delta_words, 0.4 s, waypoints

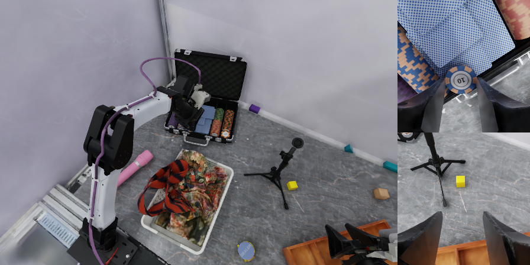R 368 608 111, -7 19 98, 100 1 7, 50. L -37 729 529, 40 87 29, 68 -6 -73, 38. Camera 786, 0 83 56, 100 0 0

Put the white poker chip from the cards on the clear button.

R down 1 tipaway 0 close 1 L right 21 up 124 near 42 tipaway 1 tipright 1 close 38
